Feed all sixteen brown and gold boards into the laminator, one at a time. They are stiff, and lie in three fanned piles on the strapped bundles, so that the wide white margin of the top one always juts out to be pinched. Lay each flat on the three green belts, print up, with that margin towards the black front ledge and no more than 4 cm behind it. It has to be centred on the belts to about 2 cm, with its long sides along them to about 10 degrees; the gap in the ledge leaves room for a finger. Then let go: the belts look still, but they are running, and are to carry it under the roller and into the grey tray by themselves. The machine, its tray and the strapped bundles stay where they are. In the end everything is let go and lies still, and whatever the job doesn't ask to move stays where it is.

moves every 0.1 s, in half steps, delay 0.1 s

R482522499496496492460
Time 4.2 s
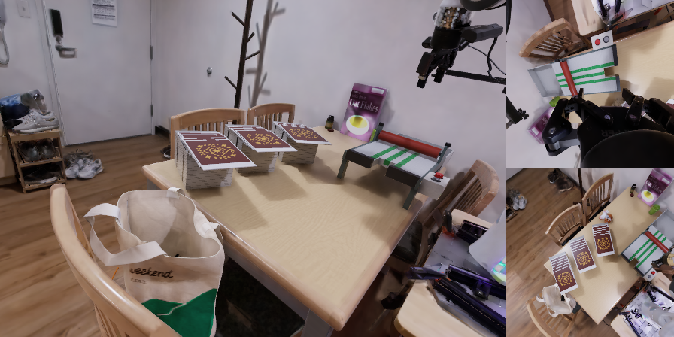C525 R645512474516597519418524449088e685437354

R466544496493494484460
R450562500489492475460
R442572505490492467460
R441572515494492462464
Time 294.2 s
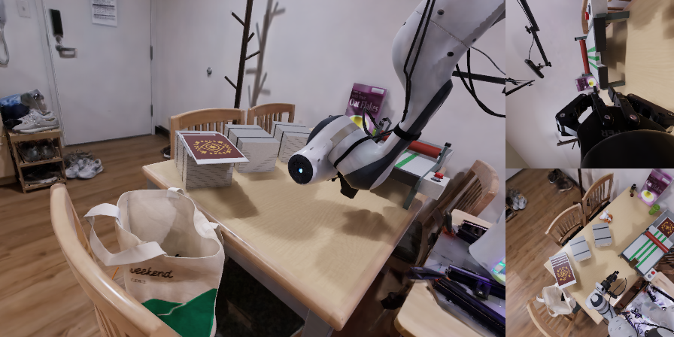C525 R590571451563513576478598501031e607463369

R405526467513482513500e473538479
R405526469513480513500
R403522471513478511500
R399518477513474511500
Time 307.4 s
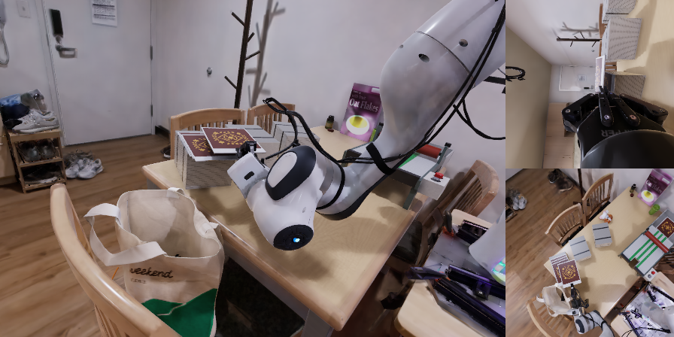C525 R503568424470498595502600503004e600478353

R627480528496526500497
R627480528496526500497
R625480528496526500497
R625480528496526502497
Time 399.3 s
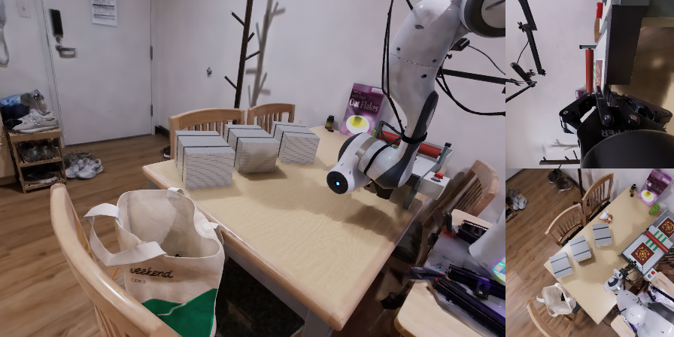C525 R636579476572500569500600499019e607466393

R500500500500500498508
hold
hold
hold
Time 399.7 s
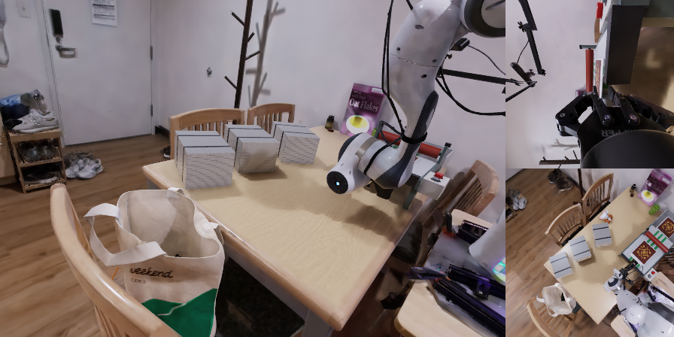C525 R636579476572500569500600499031e607466393

hold
hold
hold
hold
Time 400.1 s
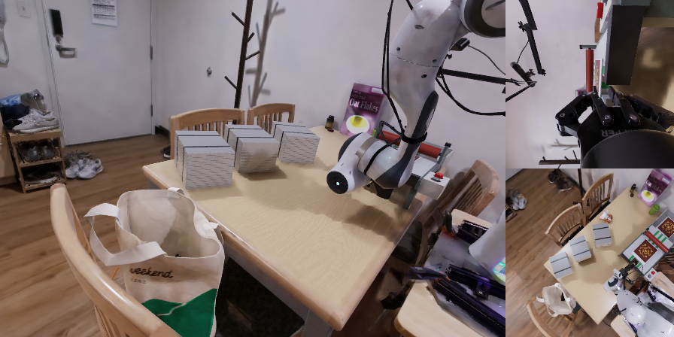C525 R636579476572500569501600499031e607466393

hold
hold
hold
hold
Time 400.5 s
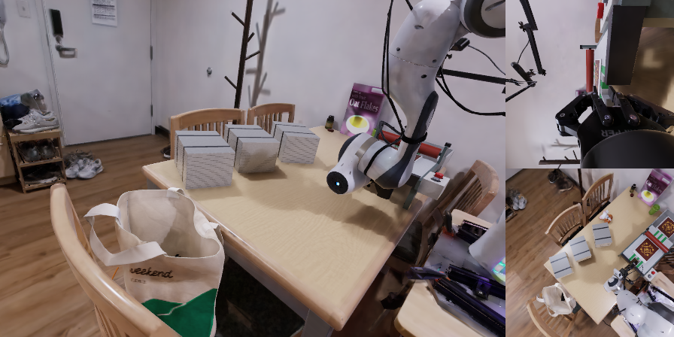C525 R636579476572500569501600499031e607466393

hold
hold
R489494489
R479486479
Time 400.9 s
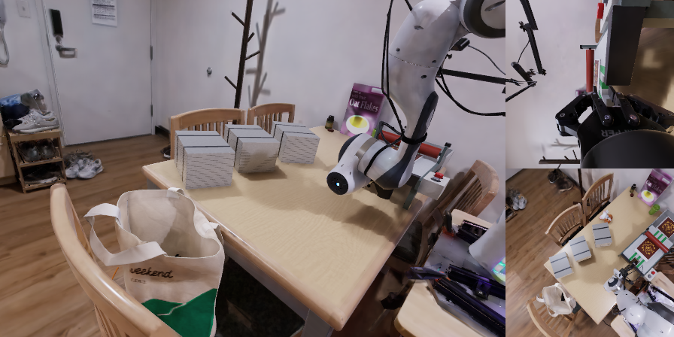C525 R636579476572500570501600499031e607466393

R464468464
R454452452
R456432452
R464420454498506506500
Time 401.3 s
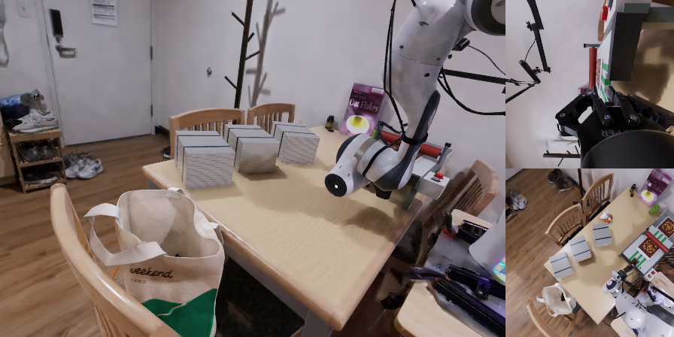C525 R629574472570497571503600501031e608464390

R481438469496506506500
R499462478496506506500
R513482485496506506500
R517494487496506504500
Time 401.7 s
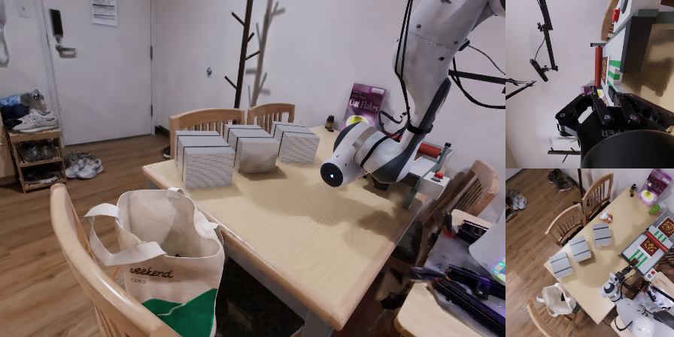C525 R625566469570498571502600501031e612459387

R517498489496506502500
R515498489496506504500
R510498493496504504500
R506496494
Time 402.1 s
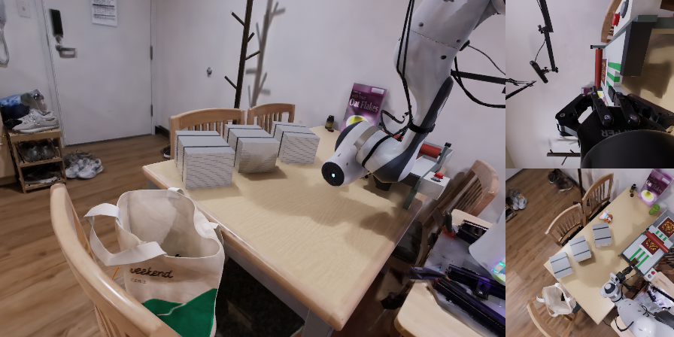C525 R627566468571498570502600501031e612458387

R504498498
hold
R502504502
R500508502
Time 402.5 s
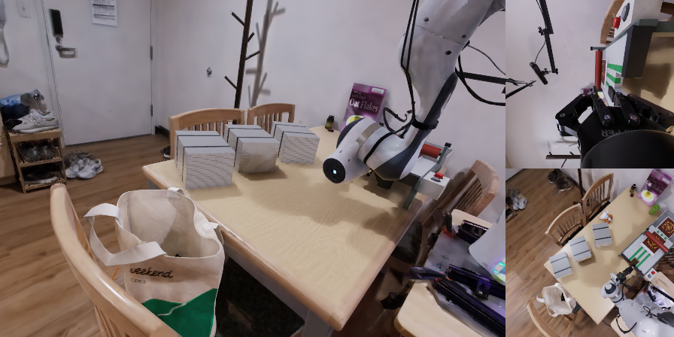C525 R627565467572499569501600500031e614456387

R498508502
R498508502
R498506502
R498504502
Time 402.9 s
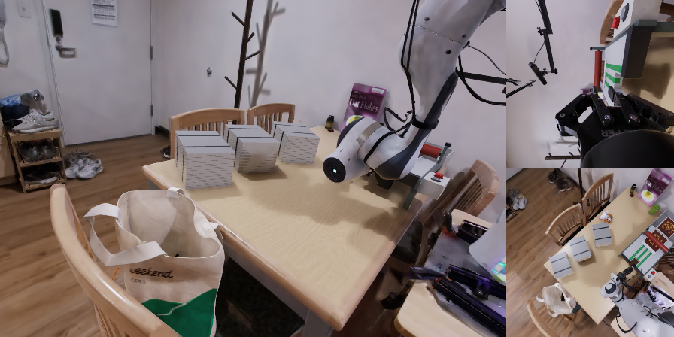C525 R627566468572500569500600499031e614456387

R498504500
hold
hold
hold
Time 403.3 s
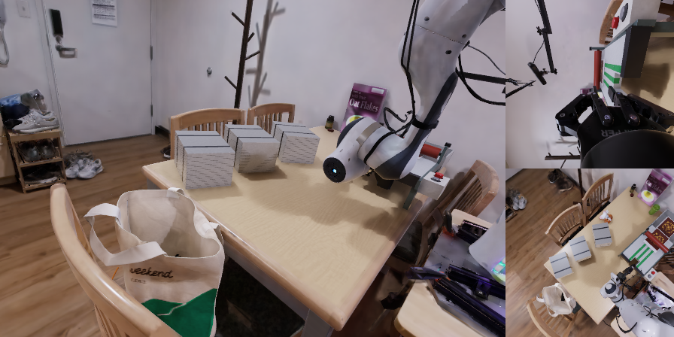C525 R627566467572501569500600499031e614456387

hold
hold
hold
hold
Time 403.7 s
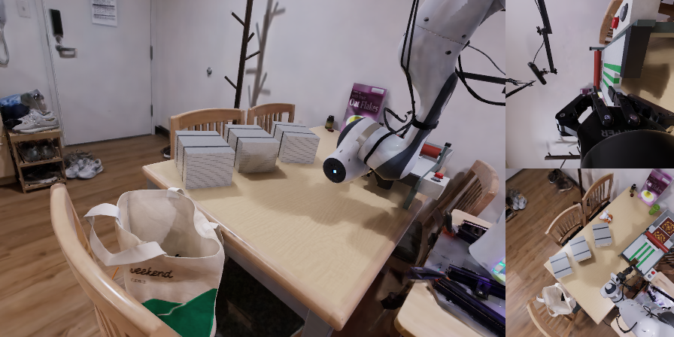C525 R627566467572500570501600499031e614456387

hold
hold
hold
hold
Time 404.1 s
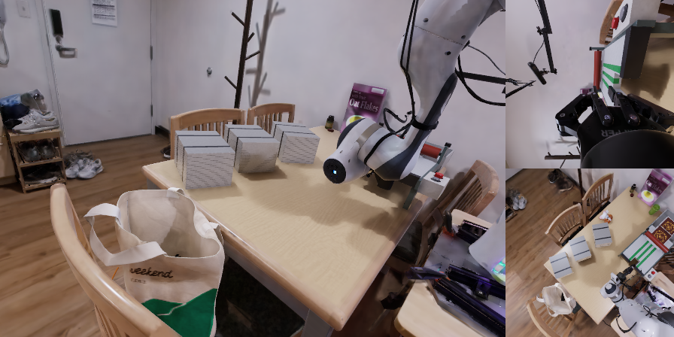C525 R627566467572500570501600499031e614456387

hold
hold
hold
hold
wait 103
done
